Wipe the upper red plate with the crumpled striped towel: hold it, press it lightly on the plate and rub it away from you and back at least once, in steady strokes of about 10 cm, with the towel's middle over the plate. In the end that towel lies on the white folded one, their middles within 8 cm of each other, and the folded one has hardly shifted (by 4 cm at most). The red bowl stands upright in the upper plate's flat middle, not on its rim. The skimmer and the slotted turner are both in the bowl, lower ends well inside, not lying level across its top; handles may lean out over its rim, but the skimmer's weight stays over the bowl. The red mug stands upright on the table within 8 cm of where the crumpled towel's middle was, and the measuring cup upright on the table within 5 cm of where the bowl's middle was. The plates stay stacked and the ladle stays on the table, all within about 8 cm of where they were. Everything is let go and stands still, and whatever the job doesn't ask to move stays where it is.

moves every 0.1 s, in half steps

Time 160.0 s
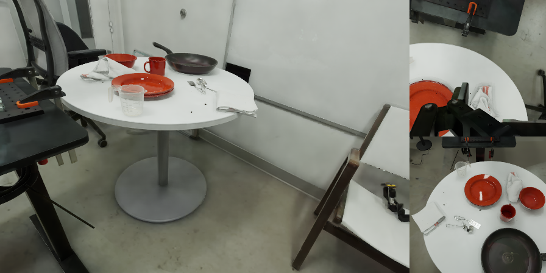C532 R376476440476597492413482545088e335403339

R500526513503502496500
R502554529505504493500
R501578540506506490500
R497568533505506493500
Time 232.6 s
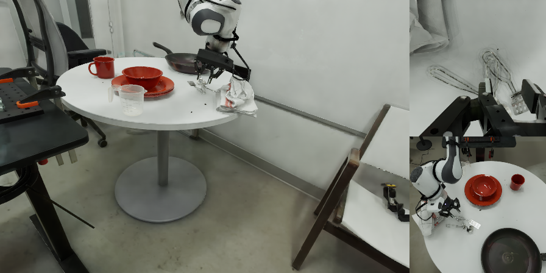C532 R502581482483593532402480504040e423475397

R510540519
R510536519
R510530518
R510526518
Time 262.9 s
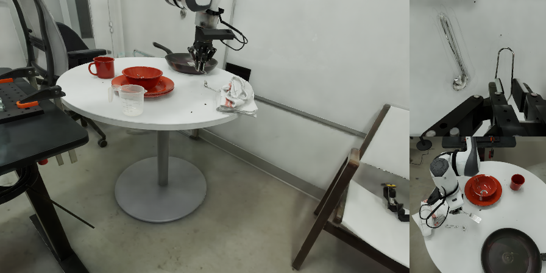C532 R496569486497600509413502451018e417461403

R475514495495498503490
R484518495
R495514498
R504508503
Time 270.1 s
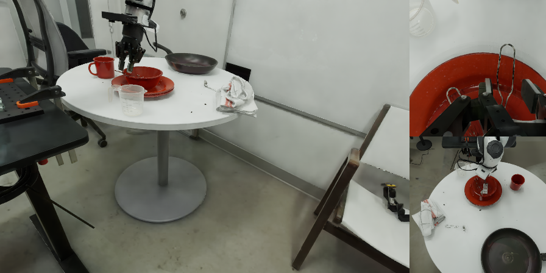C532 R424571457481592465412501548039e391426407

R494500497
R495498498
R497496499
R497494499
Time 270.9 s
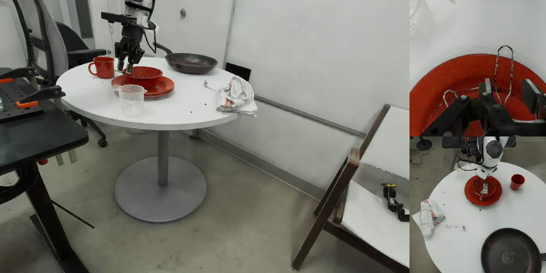C532 R423571457481592466412499548039e391426407

R501494497
R501496497
hold
hold
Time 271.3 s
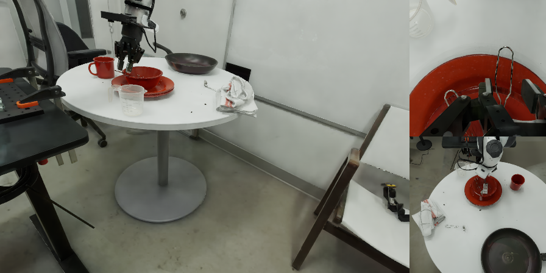C532 R424571456481592466412500548039e390425407

hold
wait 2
R500452500
R500404500
R511400474505508497500
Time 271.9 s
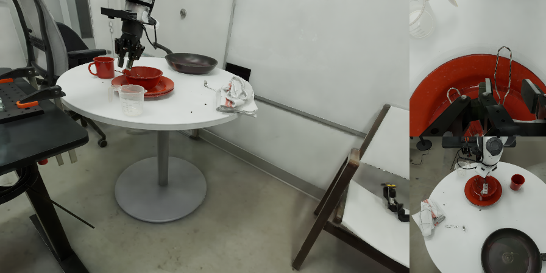C532 R424566457481592467413499548039e389423405

R521412446510516493500
R524442423511520492500
R531472406514522492500
R532492403516522491500
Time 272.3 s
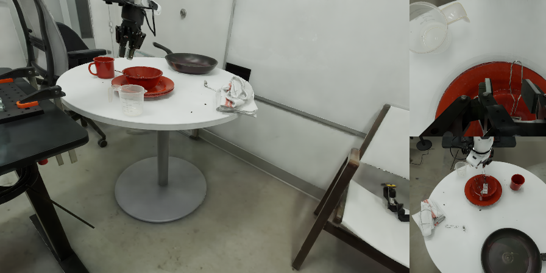C532 R429557448482595474418500557039e384414396

R535502404518522490500
R525502428514516492500
R524500430514516492500
R526500431516518491500
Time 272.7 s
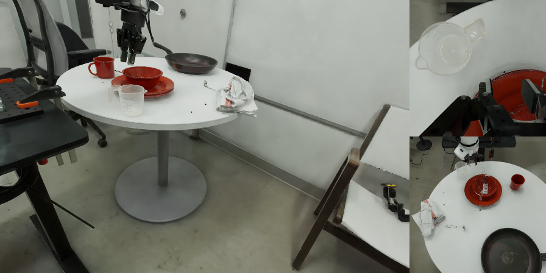C532 R434558436484597483424499564039e383411389

R533502423518520490500
R527500433514516492500
R528506430514516492500
R531510431515518490500
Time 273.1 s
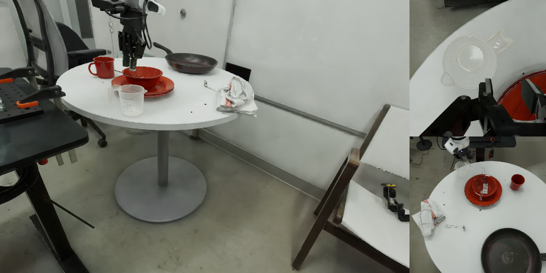C532 R439559425486599492430497571039e382408384

R533516427515518490500
R528514437512516493500
R524516444512514493500
R522514456511512494500
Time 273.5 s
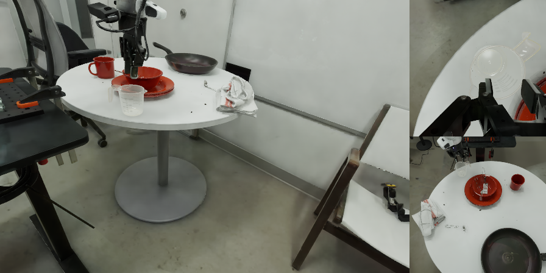C532 R443561415490599499437494577039e383408380

R521514464511510494500
R518514470509508495500
R516514475507506496500
R515512481505504497500
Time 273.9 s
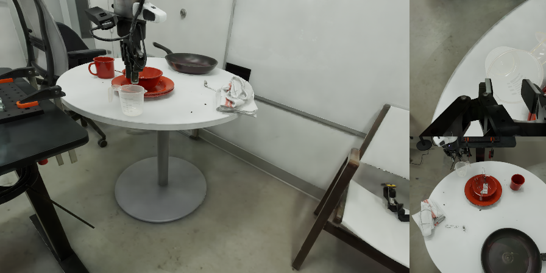C532 R446563409493600504441493580039e384408378

R513512486505504497500
R513514491504504498500
R511514492504504498500
R512516493504502498500
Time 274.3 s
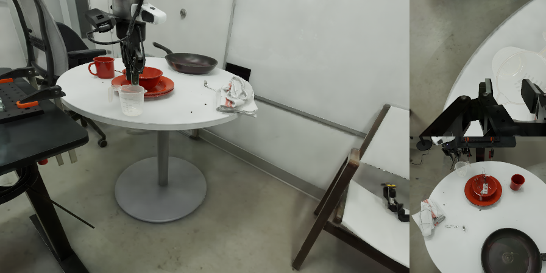C532 R447563407494600505443492582039e384408377

R510516497
R507516501
R506514506
R505514509
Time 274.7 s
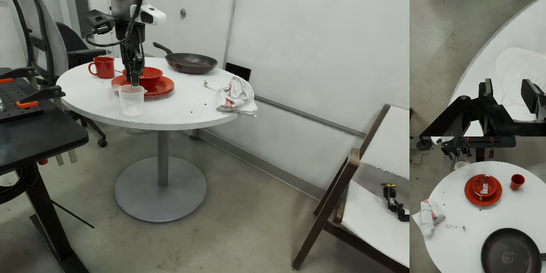C532 R447564405495600506443492582039e385408377

R506512511
R507512510
R507512508
R507510505
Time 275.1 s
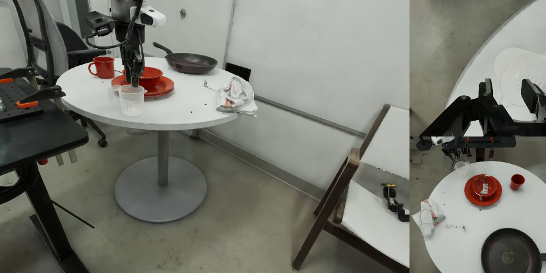C532 R447564406495600506443492582039e385408377

R509506504
R509502504
R507498505
R504498503
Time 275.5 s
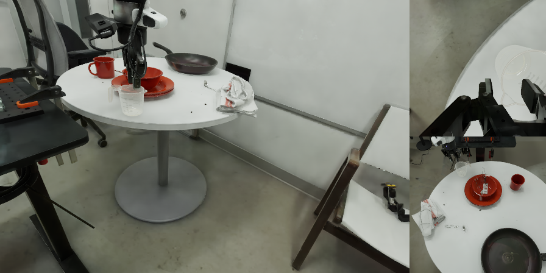C532 R448565406495600506443492581039e387409377

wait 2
R497498499
R497498499
R497498499
R497498499
R497498499
R497498499
R497498499
R497526499
R498554501
R498568501
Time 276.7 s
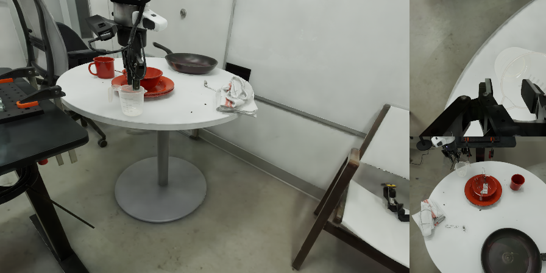C532 R447568406494600506443491582039e389410378

R503572505
R508562507
R511548508
R513534507
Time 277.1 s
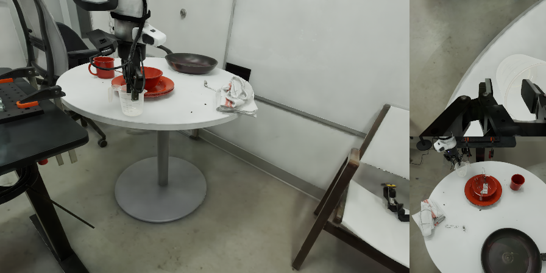C532 R446576406492600506443491582039e395415380

R512524505
R511516503502502495461
R511510503502502495461
R510506501503500496464
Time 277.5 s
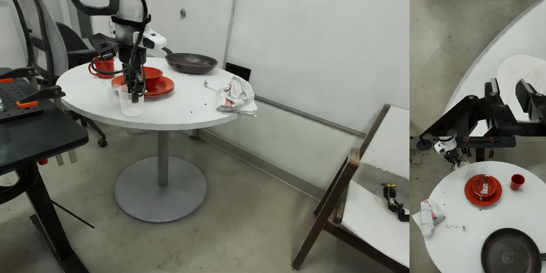C532 R446578407493600506443491582027e397416381

R511504503503500496473
R510504501503500496483
R510506501502500495492
R507506501
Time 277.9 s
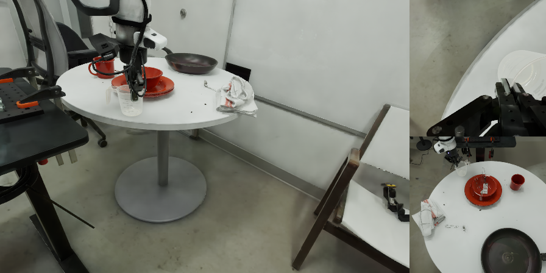C532 R447578407494600507443491582003e397417380

R503506501
R500506500
R499506498
R496506497
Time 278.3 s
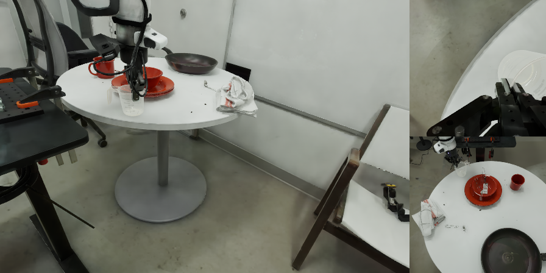C532 R448578407495600507443491582003e397417380

R496506497
R496506497
R496478500
R494452501
R488410516
R479370529
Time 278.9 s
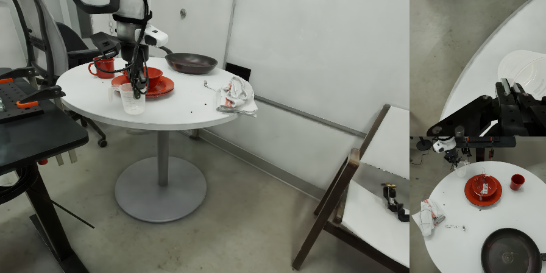C532 R449575408496600508443491582003e395415380

R467338545
R463362536
R455358534
R457402512495502503497
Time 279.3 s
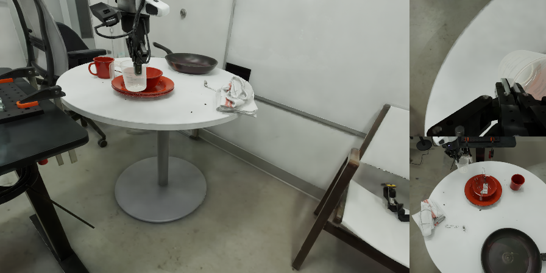C532 R448557417496599509442490581003e382407378

R463434499495502503497
R469460489493502504497
R474476485493502504497
R475480486494500506497
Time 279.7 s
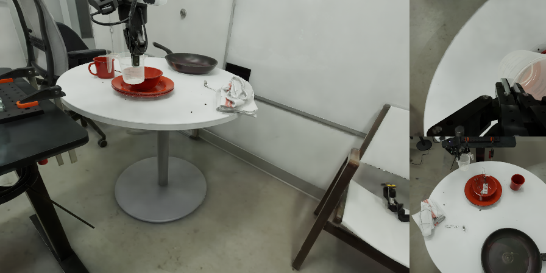C532 R447553417496599509443490581003e377405376

R477480487495500503497
R483478489
R487480493
R491486496
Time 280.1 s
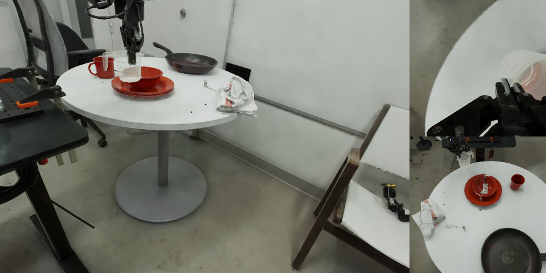C532 R444551416495600507443491582003e374404375

R496494497
hold
R503504501
R504506503
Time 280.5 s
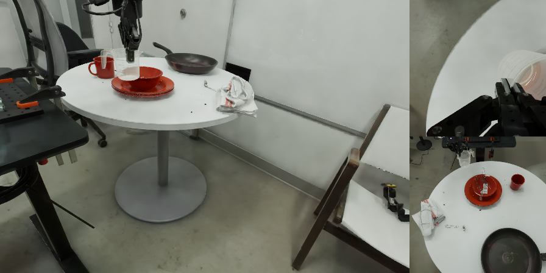C532 R443550416495600507443492582003e373403375

R504506503
R504506503
R504506503
R504506503
R504506503
R505506502
R506504503
R506502503
R509500504
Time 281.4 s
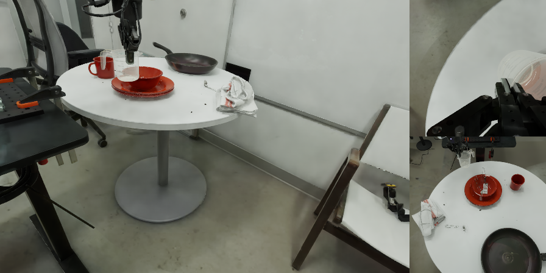C532 R443551415495600507443491582003e373403375

R508498502
R506500503
hold
hold
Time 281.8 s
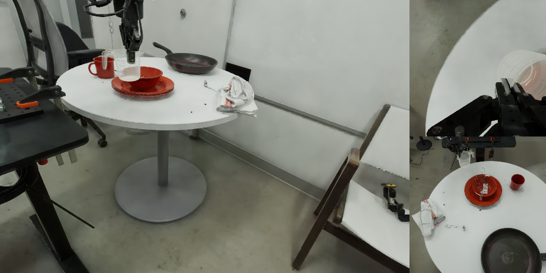C532 R444551416495600507443491582003e373403375

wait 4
R489468526
R478438553500496500497
R468440579
R456448592499496503497
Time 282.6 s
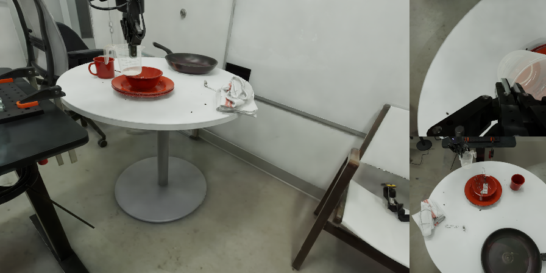C532 R444548422496600508441491580003e372403375

R450466593
R458480566
R461488562
R463492566496500505497
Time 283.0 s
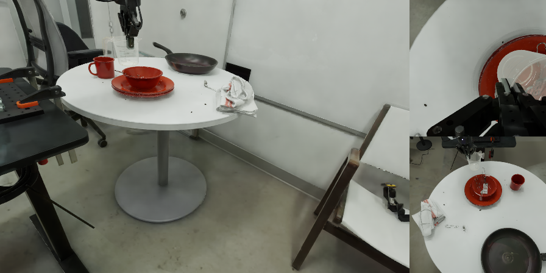C532 R438544436496600508439491579003e369403377

R462494577
R468496567
R466500571
R467500573496500505497
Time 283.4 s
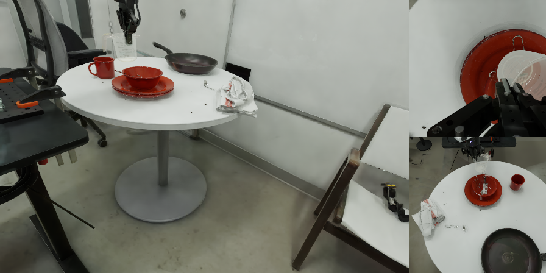C532 R433543447496600508438491578003e370403380

R465500583
R469500569
R468500572496500505497
R467502574496500505497
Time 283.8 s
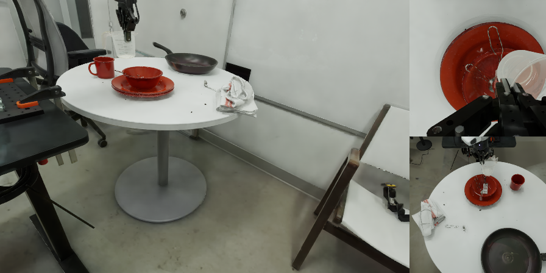C532 R429543458496600508436491577003e372405384

R465502583496500505497
R471500568496502505497
R470504571496502505497
R469506573496502505497
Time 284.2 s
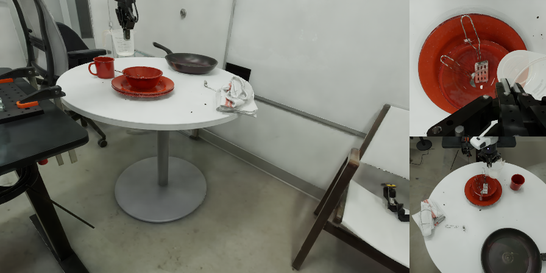C532 R425544469496600509435491576003e374407388

R465508583495500503497
R469508569495500503497
R468512572495500503497
R469516573496502505497
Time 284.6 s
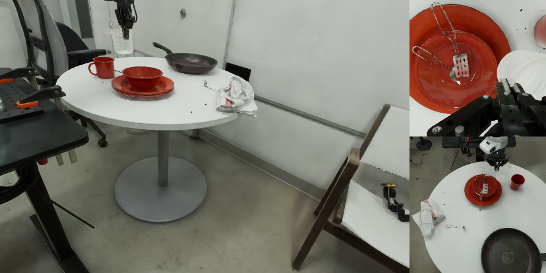C532 R421545480496600509434491574003e376410394

R467518582496500505497
R473516567493502504497
R473516572493500504497
R471518577495500503497
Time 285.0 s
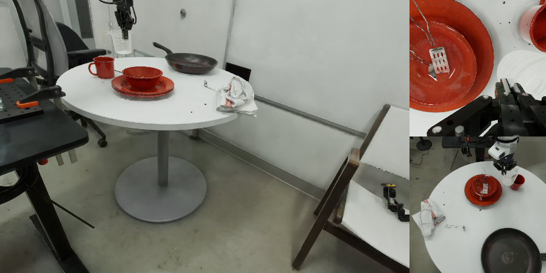C532 R416547491495600508433490573003e378413400

R469518585
R474516569495502503497
R473520572495502503497
R474522573494500501497
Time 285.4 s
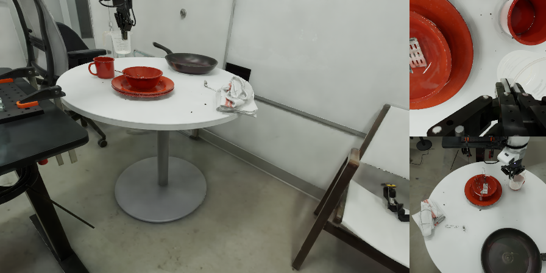C532 R412550502494599509432490573003e380418406

R472526583494500501497
R477522567494500501497
R478532569494502501497
R480540568494502501497
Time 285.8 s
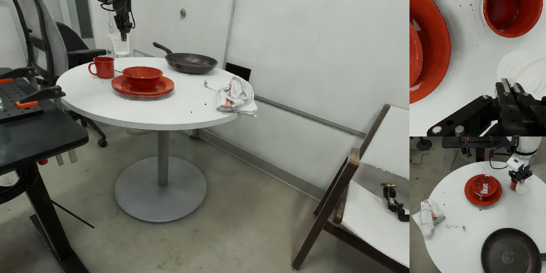C532 R407554513494599509431489571003e381424413

R481548574494500501497
R485540560493500499497
R485548560493500499497
R485554560493500499497
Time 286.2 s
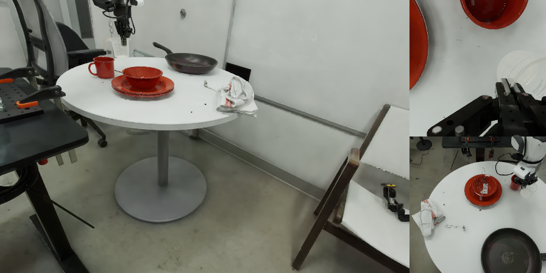C532 R404561522493599508430489570003e382432420

R486556562495500498497
R488550554
R492548541495502498497
R498542530495504498497
